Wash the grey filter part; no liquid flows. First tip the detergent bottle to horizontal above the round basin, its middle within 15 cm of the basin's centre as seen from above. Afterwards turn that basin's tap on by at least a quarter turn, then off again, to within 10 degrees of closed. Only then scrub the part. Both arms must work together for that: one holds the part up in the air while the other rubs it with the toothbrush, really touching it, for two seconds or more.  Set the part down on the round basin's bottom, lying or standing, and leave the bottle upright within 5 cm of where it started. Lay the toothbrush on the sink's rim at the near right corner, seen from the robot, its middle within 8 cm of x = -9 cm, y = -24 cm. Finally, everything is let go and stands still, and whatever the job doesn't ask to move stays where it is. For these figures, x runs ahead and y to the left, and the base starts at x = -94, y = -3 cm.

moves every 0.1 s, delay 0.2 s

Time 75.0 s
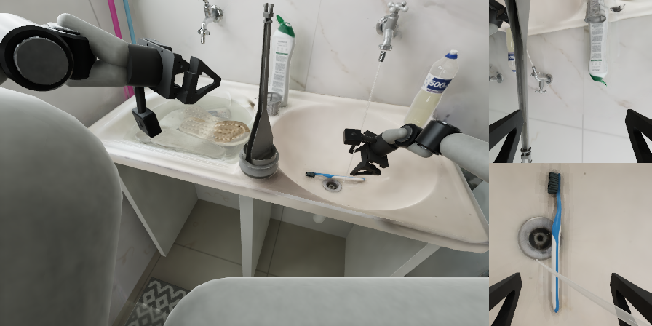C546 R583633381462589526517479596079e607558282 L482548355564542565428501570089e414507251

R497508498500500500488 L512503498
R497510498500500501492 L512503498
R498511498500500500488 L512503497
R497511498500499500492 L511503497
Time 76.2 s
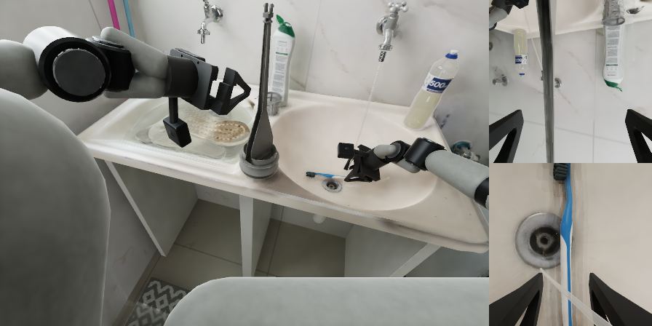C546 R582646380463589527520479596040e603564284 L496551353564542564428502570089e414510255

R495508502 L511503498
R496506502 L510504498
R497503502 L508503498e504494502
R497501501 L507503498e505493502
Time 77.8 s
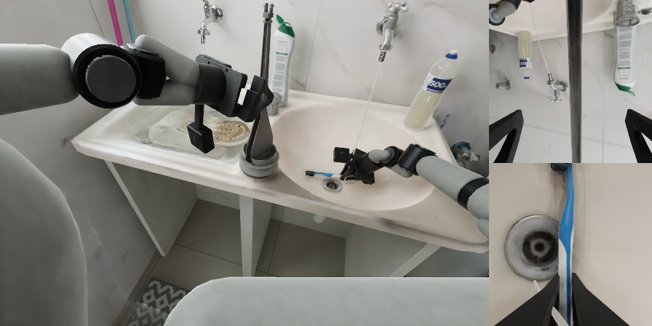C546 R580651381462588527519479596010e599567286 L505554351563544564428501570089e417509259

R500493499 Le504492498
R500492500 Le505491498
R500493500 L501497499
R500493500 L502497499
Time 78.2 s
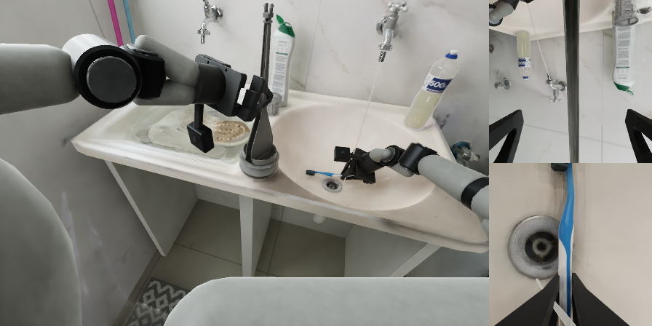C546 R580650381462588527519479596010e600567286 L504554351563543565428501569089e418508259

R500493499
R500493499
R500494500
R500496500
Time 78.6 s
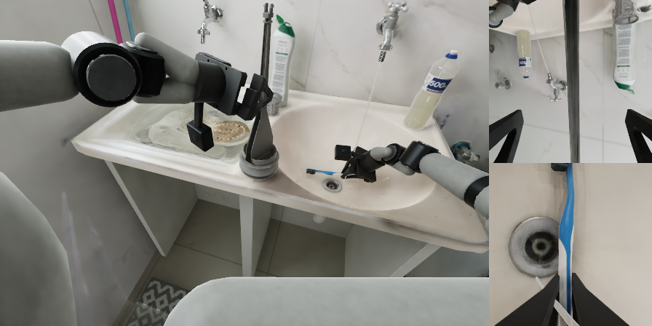C546 R580648381462588527519479596010e600566285 L505553351563543565428500570089e418507259

R499497499
R499497499
R499497499
R499497500
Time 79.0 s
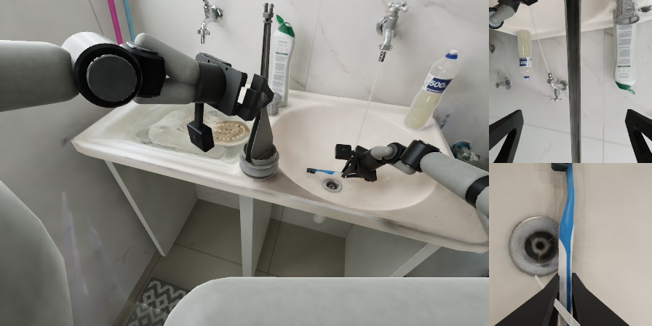C546 R581648381462588527519479596010e601565285 L505553351563543565428500570089e418507259

R500497500
hold
hold
hold
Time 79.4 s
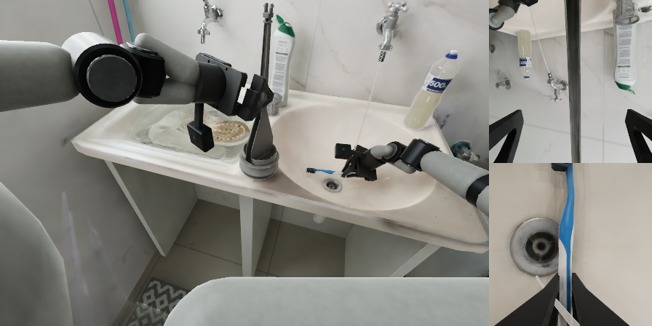C546 R580647381462589527518479596010e601565285 L505553351563543565428500570089e419507259

L502499502
L504499504
L508499509501499500494
L510499513501499500494
L512498517500499500484
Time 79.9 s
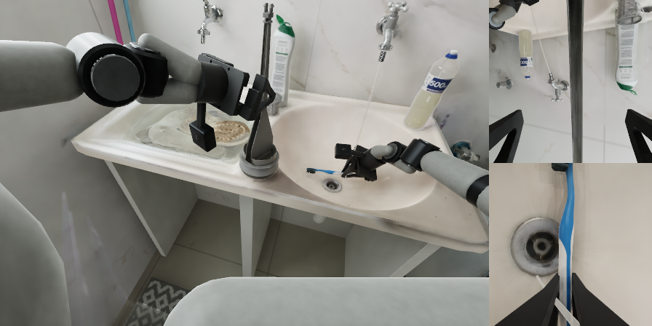C546 R580647381462589526518479596010e601565285 L506553352564543564429501570088e419507261

L512498518500499501488
L511501515500499501483
L509501512500499501489
L505501509500499501490e505499509
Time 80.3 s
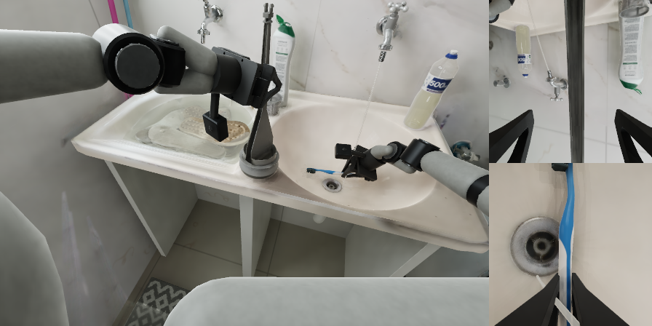C546 R580647381462589526518479596010e601565285 L512552358564542564429501570068e421509267

L503500506
L501499503500499501460
L500497502501499500460
L498498503501498500460
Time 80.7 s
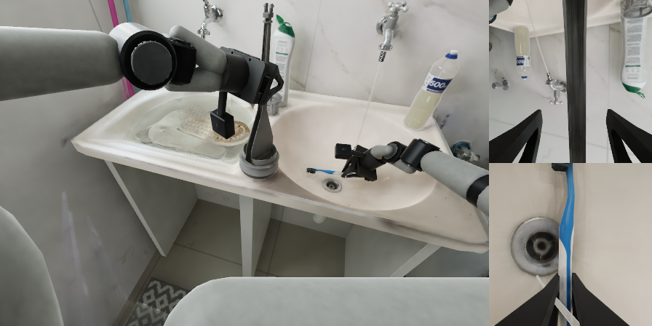C546 R580647381462589526518479596010e601565285 L514553360564543564429501571048e422510271

L498498503501498501480
L498499502500498501489
L498499501500499500489
L499498501500500500489
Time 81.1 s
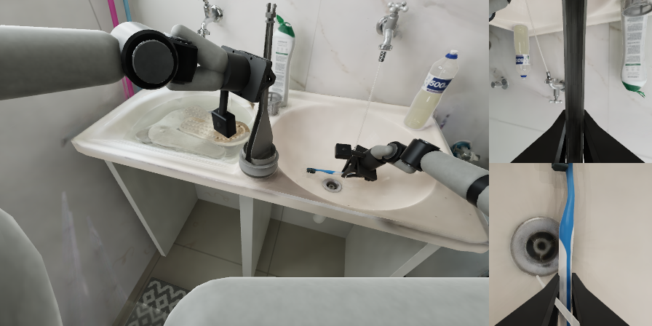C546 R580647381462589526518479596010e601565285 L514553361564543564429501570012e423510271

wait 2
L500495500
L500492501
L502480502
L503469504
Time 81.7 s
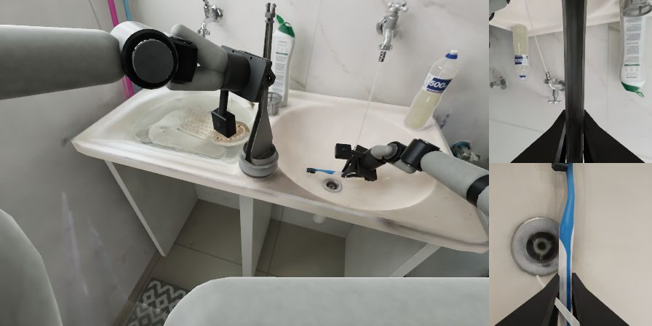C546 R580647381462589526518479596010e601565285 L514553361563543564428501570012e423510271

L505463504
L506466502
L505476501
L504481500
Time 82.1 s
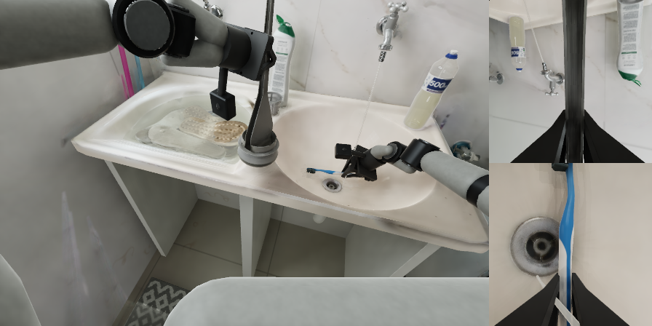C546 R580647381462589526518479596010e601565285 L514544362562543565427501569012e424507271

L503490499
L503493499
L503495499
L502495499
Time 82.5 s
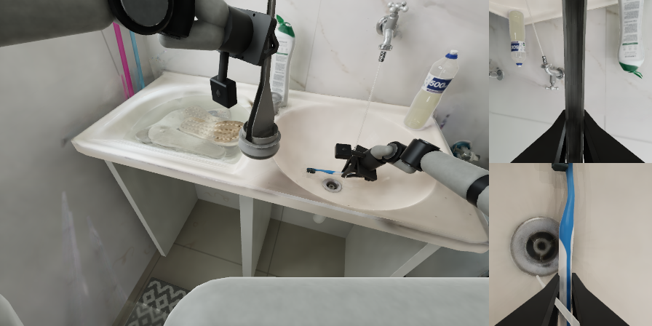C546 R580647381462589526518479596010e601565285 L515539363562543565427500569012e424505271

L502495499
L502495499
L501495500
L501496500
L501498500
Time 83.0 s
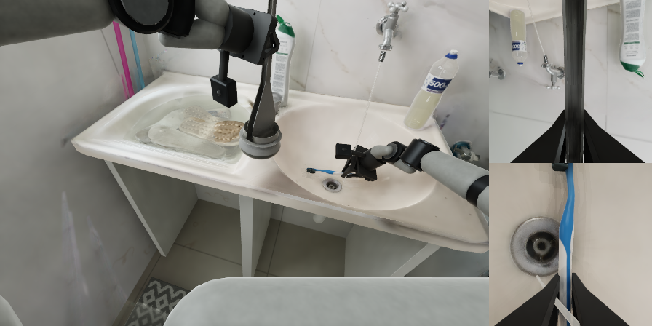C546 R580647381462589526518479596010e601565285 L515538363563543565428501569012e424505271

hold
hold
hold
hold
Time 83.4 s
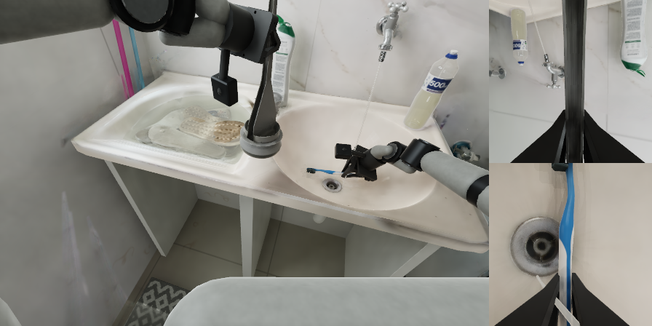C546 R580647381462589526518479596010e601565285 L515538363563543565428501570012e424505271

R503496503502501499491e502498498
R511487508507503498491e508495495
R523473515513505497491e515490489
R535459520519507495491e521486484
R540446521523508493491e525481479
R539436518526507492491e527476476
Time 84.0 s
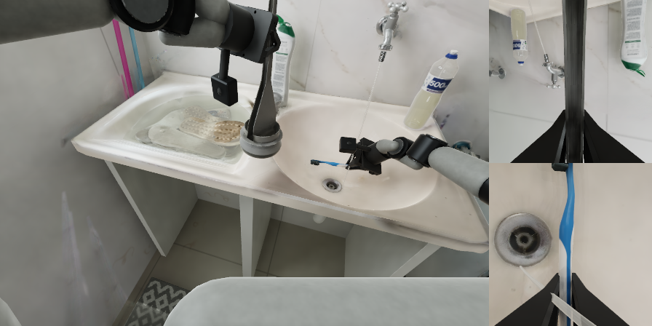C546 R585638386465585539521467592010e605562282 L515538363563543565428501570012e424505271

R533428512528506491491e527471474
R526423505528505491491e525467473
R516423498527502492491e521464474
R507427491525501492491e517463475
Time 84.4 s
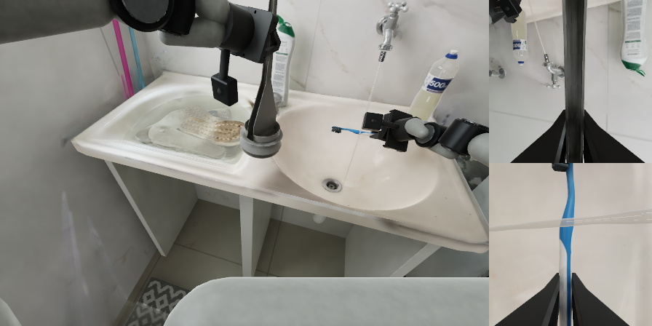C546 R597610393478567571522433570010e615552273 L515538363563543565428501570012e424505271

R498435486522500493491e513464478
R490445483518499494491e509466482
R490457483515499496491e505471485
R491469486511499497491e503478489
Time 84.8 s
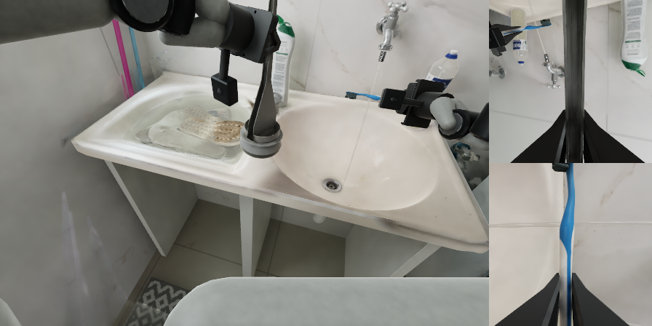C546 R597580389484541590515411543010e622538264 L515538363563543565428501570012e424505271

R495483491506499498491e501487494
R499494496e500494498
R502499499
hold
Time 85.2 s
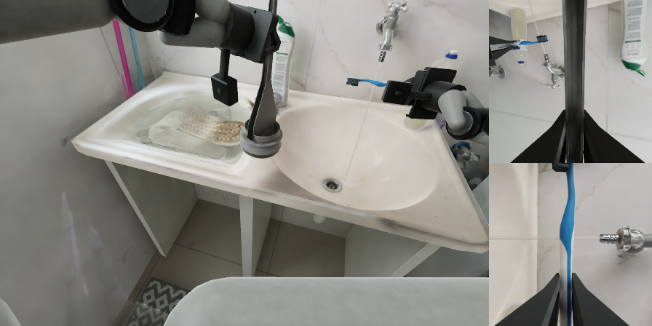C546 R593569384483530594510406532010e623530260 L515538363563543565428501570012e424505271

R502497501
R502497501
R501498501
R501498501
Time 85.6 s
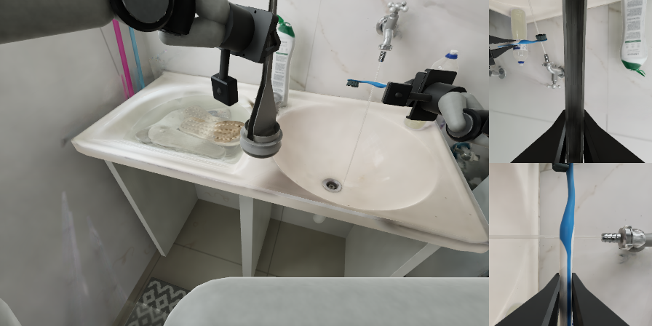C546 R593570384483530594511406532010e623530259 L515538363563543565428501570012e424505271

R501498501
hold
hold
R500498500
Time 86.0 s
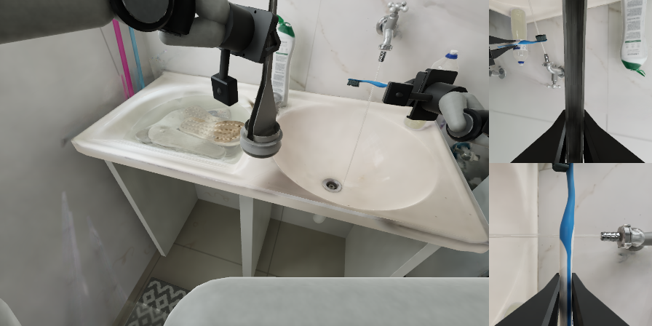C546 R593570384484529594511406531010e623530259 L515538363563543565428501570012e425505271

hold
L501500502499499499490e500500501
L503503508496497494490e501505508
L506508516492494488490e502513516
L507516525487491483490e503522524
L508524532482489478490e505530529
L509529536478486475490e507537532
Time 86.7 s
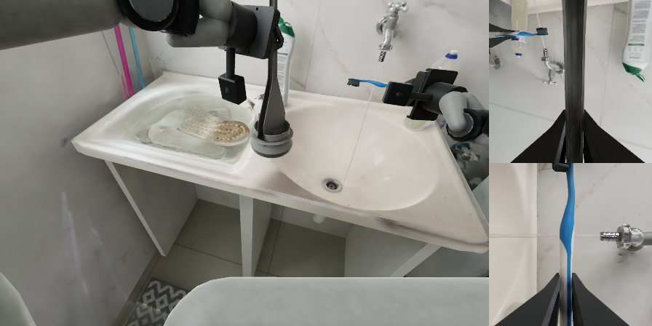C546 R593570384484529594511406531010e623530259 L517539366565541564426515566012e425508275

L508537538475484473490e509544531
L507545538472482471490e512549529
L504555537469481471490e514552525
L503561532467481472490e516553520
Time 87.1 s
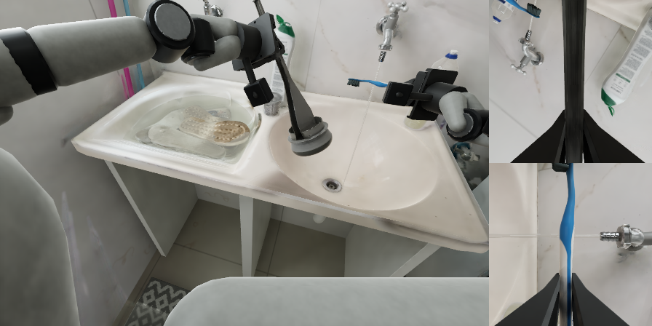C546 R593570384484529594511406531010e623530259 L521549382567536565430560539012e428523287

L502565526466482473490e517552515
L503565518467484475490e518549510
L504563511470485479490e517543506
L505556505474488483490e515536503
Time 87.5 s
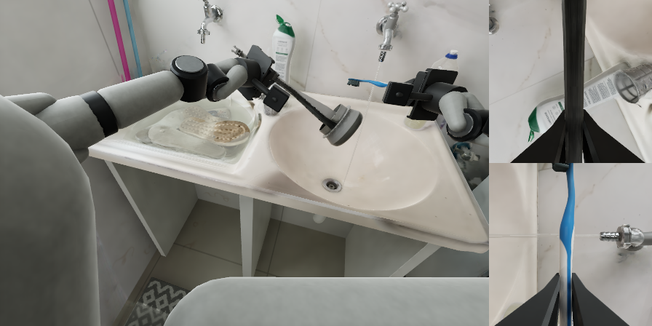C546 R593570384484529594511406531010e623530259 L521571395565540565458590487012e434543294

L506543500480492487490e512527501
L504527498488495492490e508516500
L502512498494498497490e503506500
L502502499
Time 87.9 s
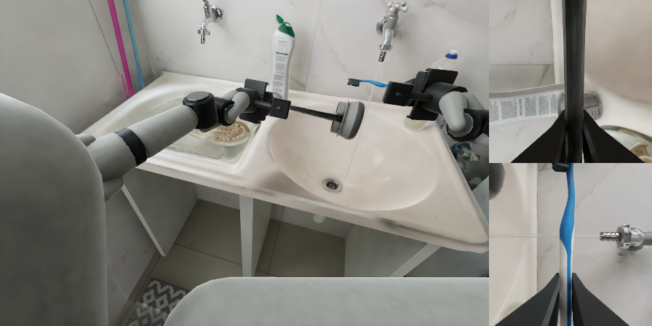C546 R593570384484529594511406531010e623530259 L521591398564546562482587454012e440556295

hold
L501502498
L501502499
L501502499
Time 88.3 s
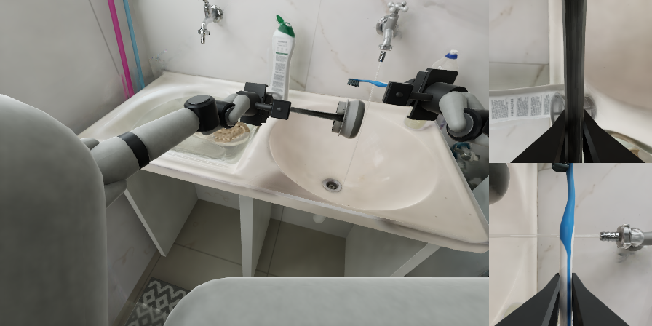C546 R593570384484529594511406531010e623530259 L522592398564546561485586452012e440557295

L501501499
hold
hold
R502500499
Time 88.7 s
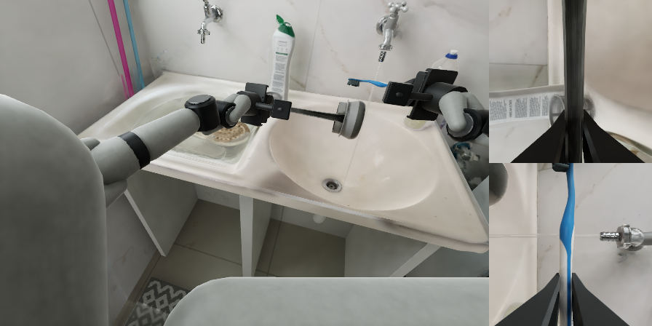C546 R593570384484529594511406531010e623530259 L522592398564547561484586451012e440557296

R503501497
R506504495
R508507493
R508510492
R509511491
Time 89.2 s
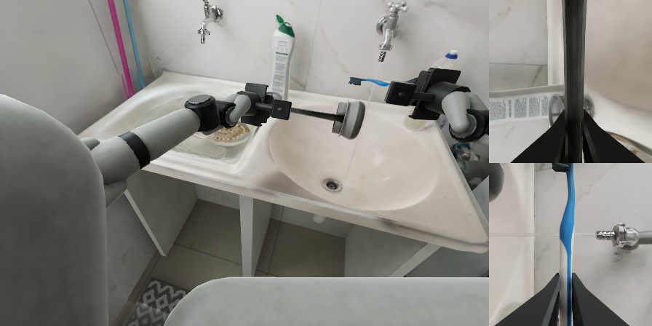C546 R594569383483527595510405529010e623529259 L522592398564547561484586451012e440557296

R509510491
R510510492
R509510492
R508510492
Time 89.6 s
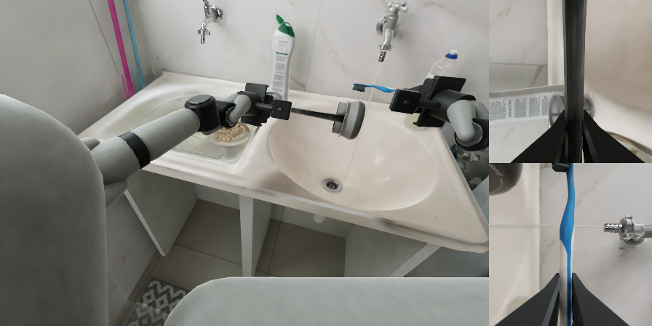C546 R596571380483528595510405530010e623527258 L522592398564547561484586451012e440557296

R505511493
R504511493
R503510494
R502508495
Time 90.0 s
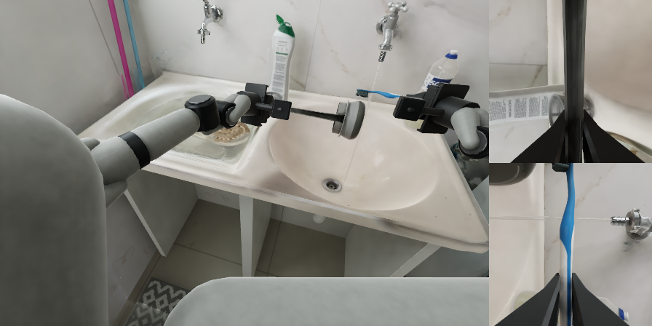C546 R598574378483528595511405530010e623526257 L522592398564547561484586451012e440557296

R497507497
R492508498
R489507499
R486505500
